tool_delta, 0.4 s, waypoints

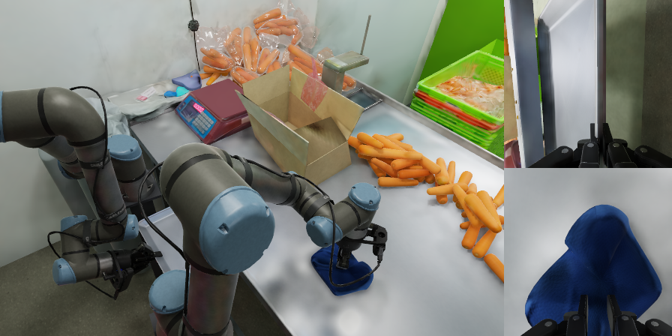R 272 936 574, 0 100 0, -28 0 -96, 23. L -327 1054 671, 71 52 48, -42 86 -30, 7. Camera 991, 0 69 73, 100 0 0

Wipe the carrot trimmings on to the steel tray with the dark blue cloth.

R499499504500500500499 L500500500500500500493
